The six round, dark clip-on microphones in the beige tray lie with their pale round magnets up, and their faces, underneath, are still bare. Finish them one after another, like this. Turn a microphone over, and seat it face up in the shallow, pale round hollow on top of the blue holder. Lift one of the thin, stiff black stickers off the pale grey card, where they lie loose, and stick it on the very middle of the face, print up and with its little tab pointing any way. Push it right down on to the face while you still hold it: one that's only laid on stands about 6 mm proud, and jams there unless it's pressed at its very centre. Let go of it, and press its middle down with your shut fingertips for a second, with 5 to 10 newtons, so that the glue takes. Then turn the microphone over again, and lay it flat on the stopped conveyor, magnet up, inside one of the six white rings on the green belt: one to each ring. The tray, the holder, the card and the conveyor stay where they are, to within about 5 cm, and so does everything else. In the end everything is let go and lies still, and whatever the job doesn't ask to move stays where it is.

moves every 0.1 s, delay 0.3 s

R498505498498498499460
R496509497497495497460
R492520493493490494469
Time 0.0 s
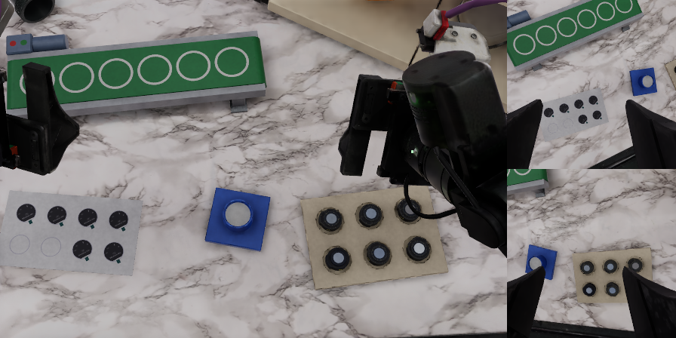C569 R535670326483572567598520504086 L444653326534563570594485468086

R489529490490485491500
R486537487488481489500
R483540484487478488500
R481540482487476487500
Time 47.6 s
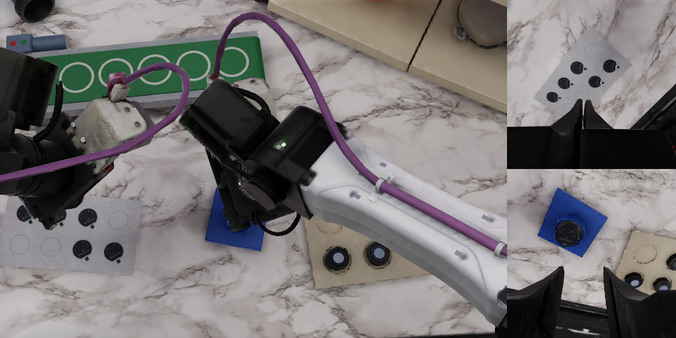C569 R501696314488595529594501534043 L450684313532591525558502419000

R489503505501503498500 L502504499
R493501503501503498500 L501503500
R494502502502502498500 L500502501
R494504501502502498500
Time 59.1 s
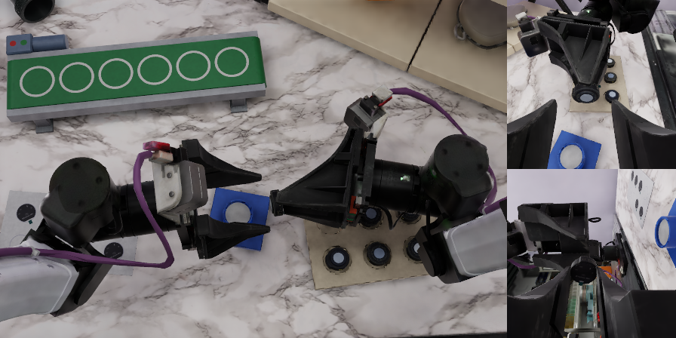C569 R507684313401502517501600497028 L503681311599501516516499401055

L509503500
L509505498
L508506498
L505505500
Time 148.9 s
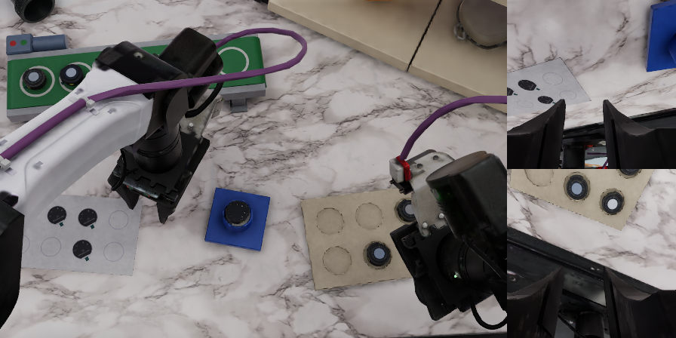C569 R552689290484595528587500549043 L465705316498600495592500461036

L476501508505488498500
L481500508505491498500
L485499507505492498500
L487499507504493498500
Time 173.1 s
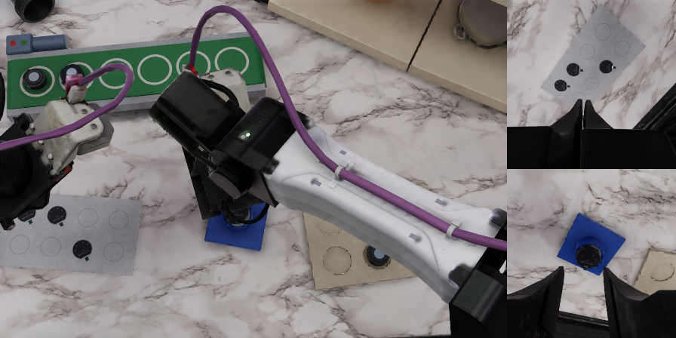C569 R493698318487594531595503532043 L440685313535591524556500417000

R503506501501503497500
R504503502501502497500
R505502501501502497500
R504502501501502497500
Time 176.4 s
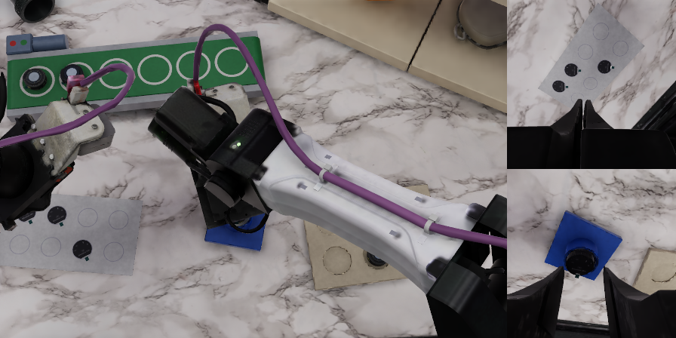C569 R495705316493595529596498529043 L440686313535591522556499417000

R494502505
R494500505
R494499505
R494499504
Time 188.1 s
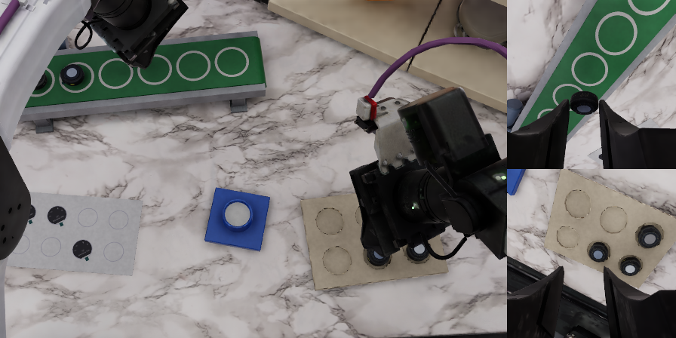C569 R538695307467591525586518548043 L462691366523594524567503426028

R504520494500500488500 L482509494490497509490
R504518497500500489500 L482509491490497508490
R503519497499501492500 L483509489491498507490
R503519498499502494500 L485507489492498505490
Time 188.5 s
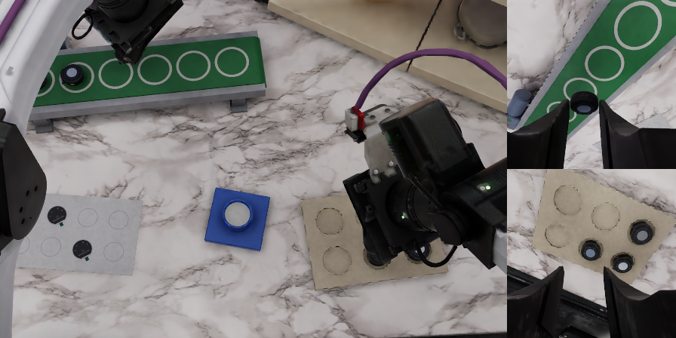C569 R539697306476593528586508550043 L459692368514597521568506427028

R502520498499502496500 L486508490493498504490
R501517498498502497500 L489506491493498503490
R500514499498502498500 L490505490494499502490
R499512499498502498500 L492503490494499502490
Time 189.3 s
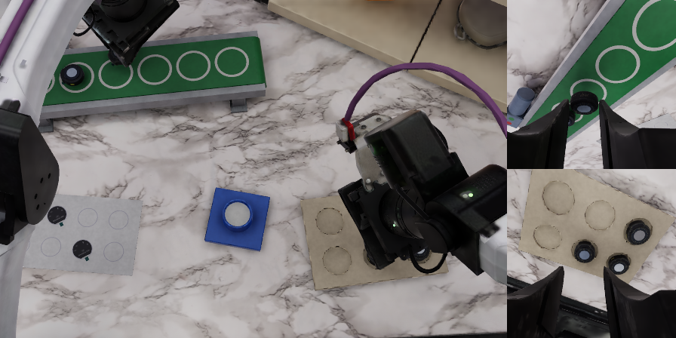C569 R540700306482594529586501551044 L456696369508598517569507428028

R500506498 L495501492496500501490
R500502499 L498501495
L500501497
hold
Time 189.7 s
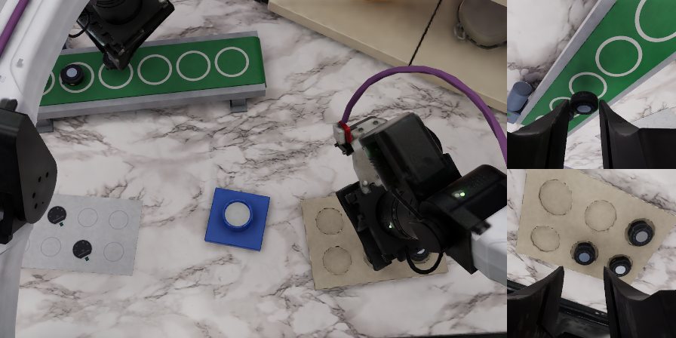C569 R540703306484595528587501550044 L454696367507599514570505429028

hold
hold
hold
hold
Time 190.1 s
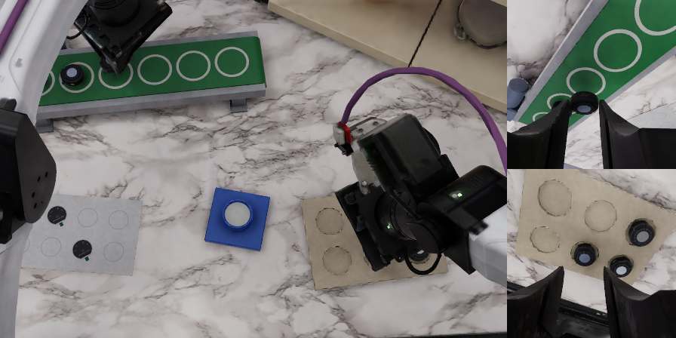C569 R540703306484595528587500549044 L454696366506599512570504429028

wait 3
R499504500 L500505501
R499509500 L498509502
R499514500 L498511502
R498516502 L498510502
R497515503 L499507504
R497511504 L499503504
R497509504 L499501503
R497509504 L498502502
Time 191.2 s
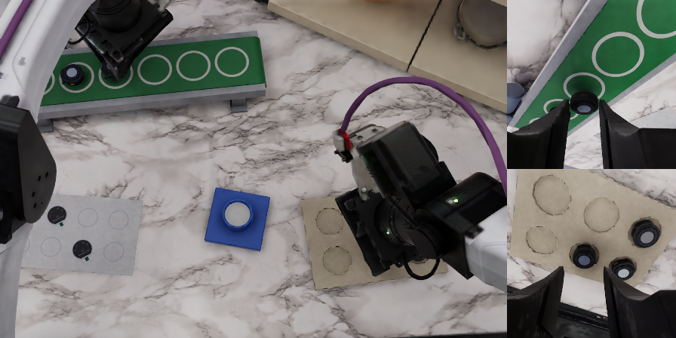C569 R540707305484595527587500549044 L453699365506599511570503428028

R498510503 L498502501
R498510502 L498498502
R498509502 L498495503
R498506502 L499495503503499499490
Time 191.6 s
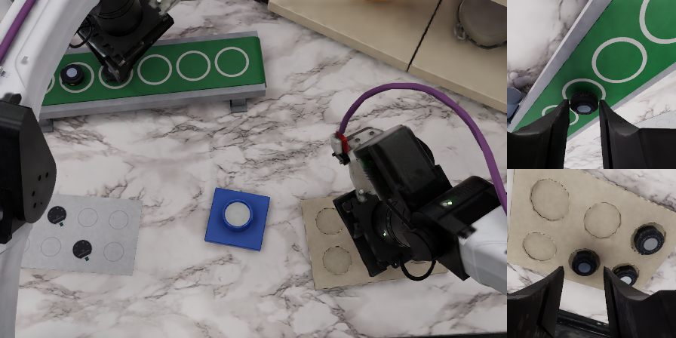C569 R540709305484595528587500549044 L453701365506599510570503428028

R498505502 L499495503
R499503502 L498495503
R499503502 L499495503
R499503501 L499495503
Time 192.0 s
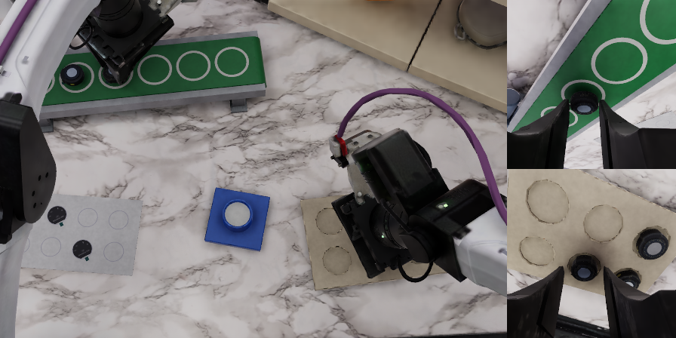C569 R540711305484595528587500549044 L453702365506599510570503428028

R499503501 L499495503
R500502501 L499496503
L499496502
L500496501
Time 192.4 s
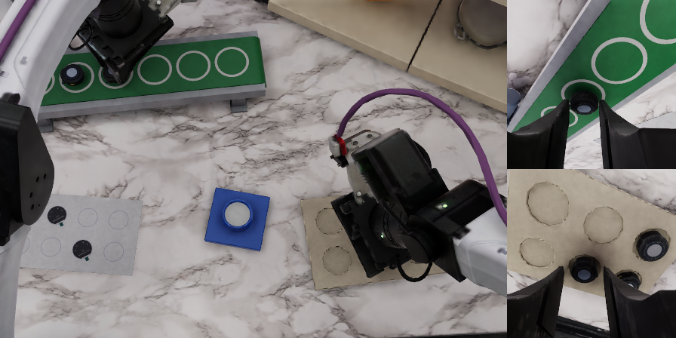C569 R540711305484595528587500549044 L453702365506599511570504428028

L500496501
L501496500
L501497500
L501497500
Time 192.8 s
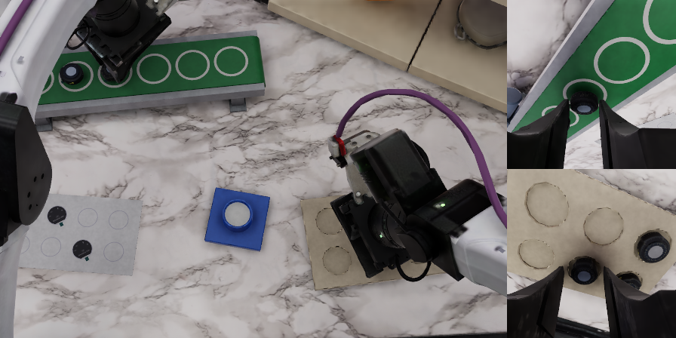C569 R540712305484595528587500549044 L453702366506599512570504429028

L501497500
L501497500
L501497500
L501497500
L501497500
L501497500
R500500500500499500474 L501498500500501500528
R500500500500499500474 L500499501500501500528
R500500500500499500481 L500499500500501500527
R500500500500500500490
R499495501500500500490 L500495497
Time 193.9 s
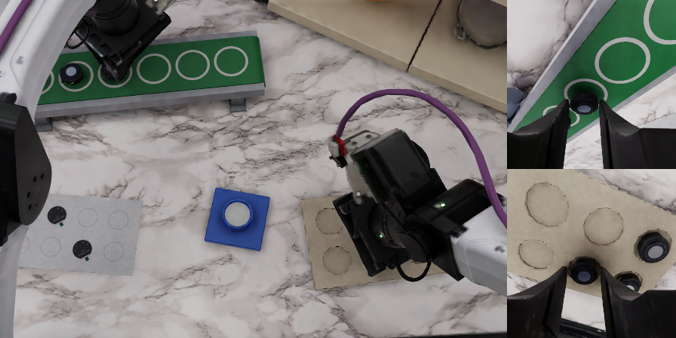C569 R540712305484595528587500549033 L453701366507599513570504429040

R498490502500500500490 L501489497499501499500
R497481503499500504490 L505478490502504493500
R496473503498501508490 L510471484505506487500
R494469503495502515490 L516470472506509481500
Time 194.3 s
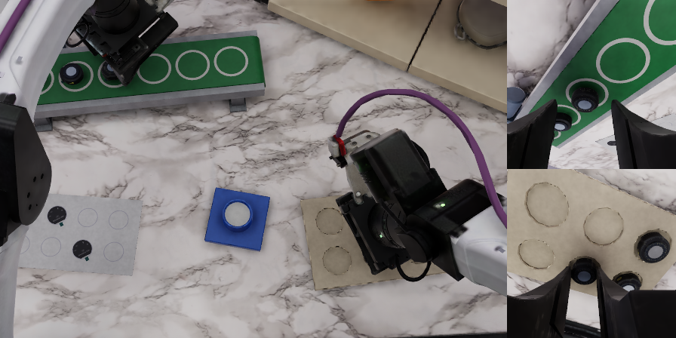C569 R540712305484595528587500549028 L453700367507599514570505429055

R493467502494503521490 L522470471509510477500
R490468501492503525490 L528481472511511475500
R485470499491502527490 L532491472510512474500
R481471499491502529490 L535500472510513474500
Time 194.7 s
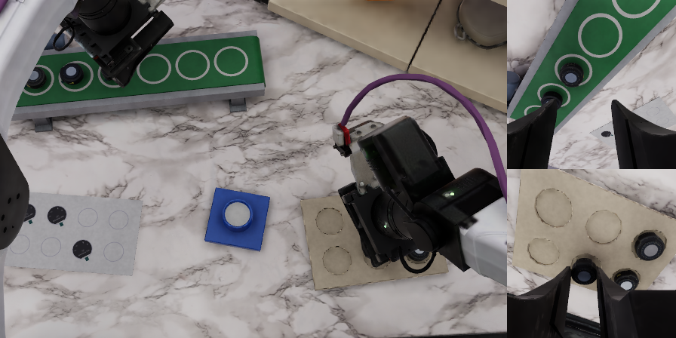C569 R539708307481594526588505548028 L454692362514598516569502427055

R478471499491502530490 L538502473510513474500
R476471500491502531490 L540502472511513473500
R474470501491503532490 L541500472512513473500
R472471504492503532490 L543500470512514472500
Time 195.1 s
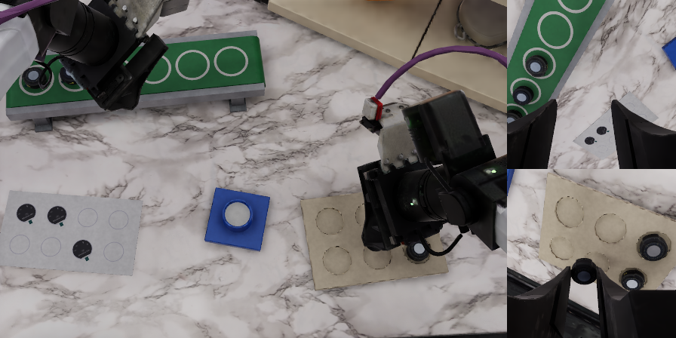C569 R537702308460589520586530541028 L460683348539589525562495421055

R471472506492504532490 L543500469512514472500
R471474507491504532490 L543501469511513472500
R471476506491504533490 L543500469511512472500
R472477505490504533490 L544499470511512472500
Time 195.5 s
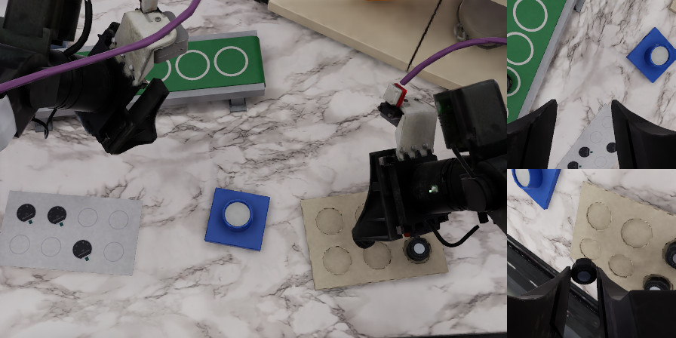C569 R533697308440578515578553533028 L468682337559575530552493415055

R473480502490504533490 L544497470511513472500
R474480502490504533490 L544496470511513471500
R475479503490504533490 L543496471511513472500
R475477505491503533490 L545495472511512472500
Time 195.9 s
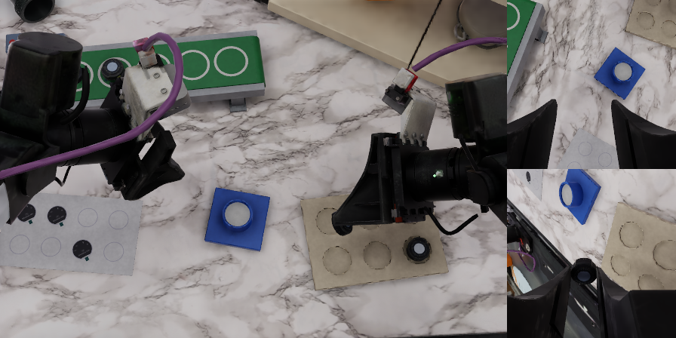C569 R526693311422561514563574524028 L478683326577556531542492409055

R476476507492503533490 L545492473511512472500
R482477505495501525490 L534490483509509478500
R483476505497501524490 L532492488508508480500
R483474504498500523490 L529495491507507482500
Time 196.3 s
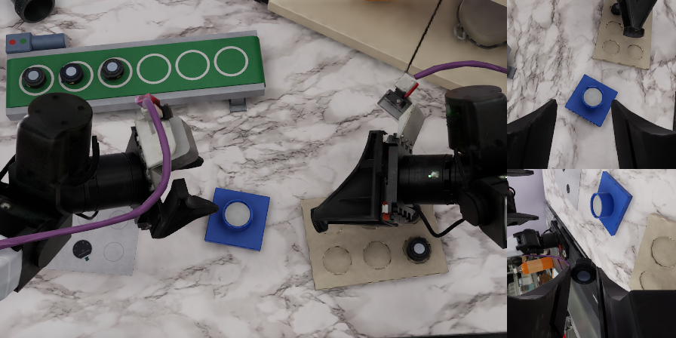C569 R519691312410541514543590511028 L489683317590534526530493405055

R484478501498500522490 L526502489505507485500
R482481498496499523490 L524506488504507487500
R482477499498500523490 L520502493504505488500
R485476499500499521490 L515502495504504490500
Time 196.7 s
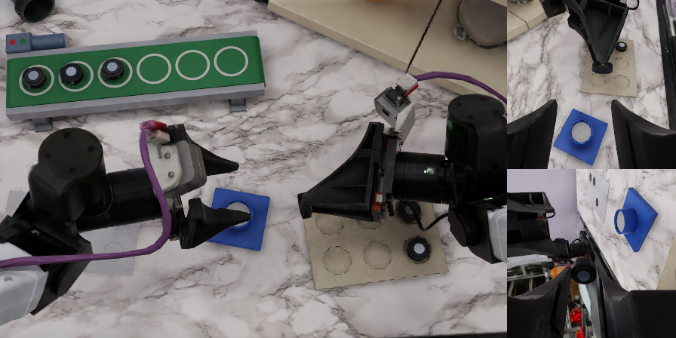C569 R515689315405524518525597503028 L498680314596514522523497403055

R490476497502499515490 L512505495501503493500
R496476497504499510490 L510506495500502496500
R498481496504499506490 L510508496
R499488495502499503490 L510510497
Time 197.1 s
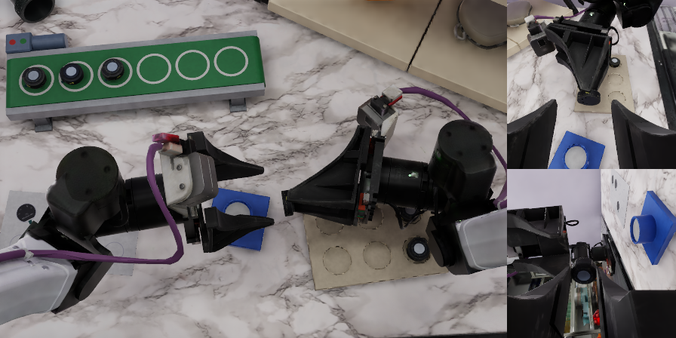C569 R511689316402509519508600494028 L504679313598504518518500402055

R499492495 L510511499
R499495495 L511511502
R499495496 L509510504
R499495498 L506511504
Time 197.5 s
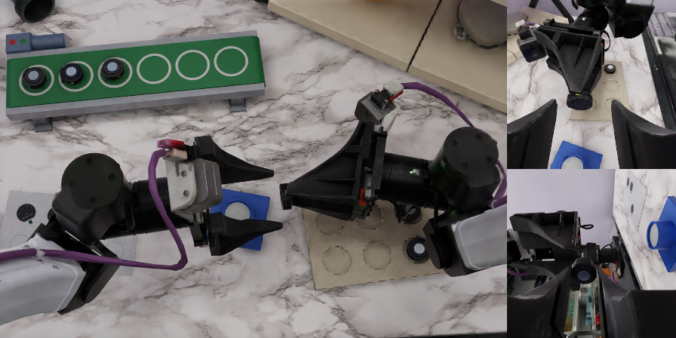C569 R510685316402502519502600497028 L507679311599501515515501401055

R500496499 L504511504
R500498500 L503510503
L503510503
L503510503
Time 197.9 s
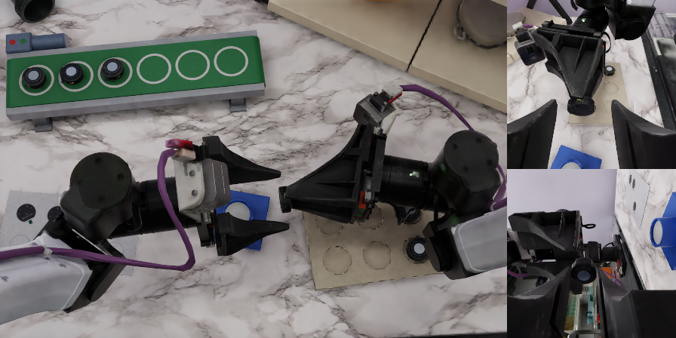C569 R510684315402502518501600497028 L509679311599501515515501401055

L503509502
L502505501
hold
hold
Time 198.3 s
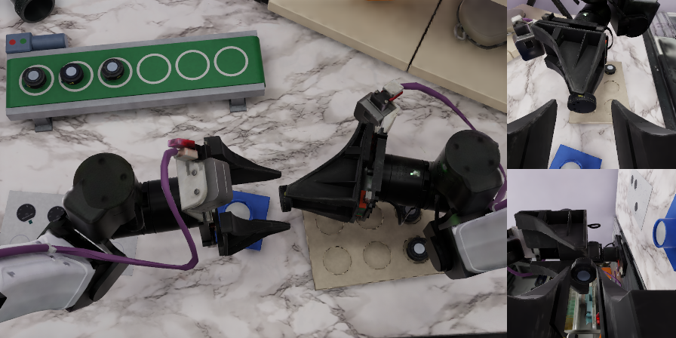C569 R510683315402501518501600498028 L509681312599501516516500401055

hold
hold
hold
hold
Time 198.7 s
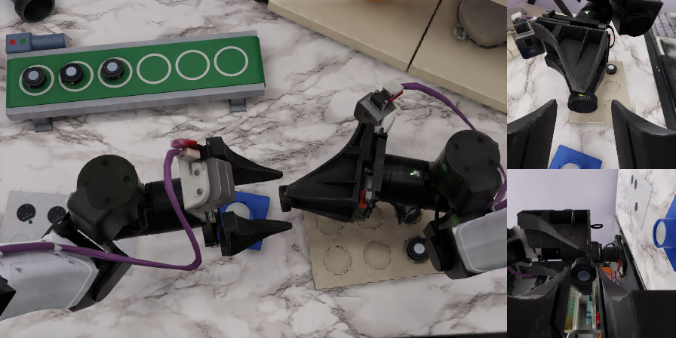C569 R510683315402501518501600498028 L509681312599501516516499401055

L499501500500500501460
L499501500500500501460
L499501500500500501460
L500501499500501501471
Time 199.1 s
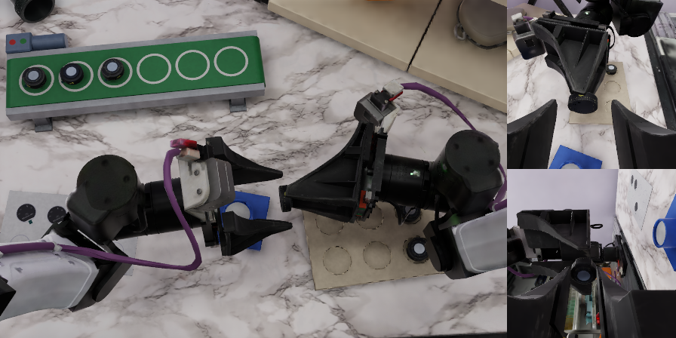C569 R510683315402501518501600498028 L509681312599501516516499401050

L500501499500501500471
L500501499500501500471
hold
hold
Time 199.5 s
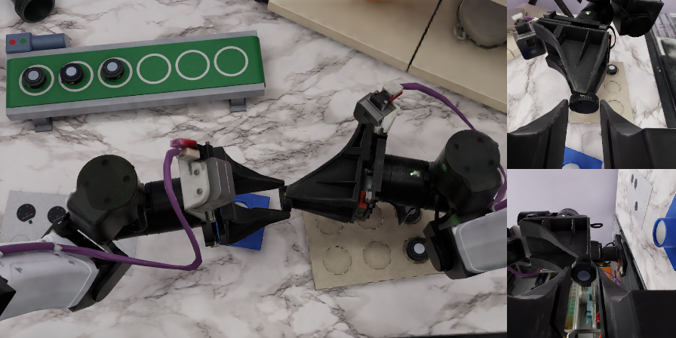C569 R510683315402501518501600498028 L509681312599501517517499401030

hold
hold
R500501501500500500516
R500501500500500500516
R500500500500500500514
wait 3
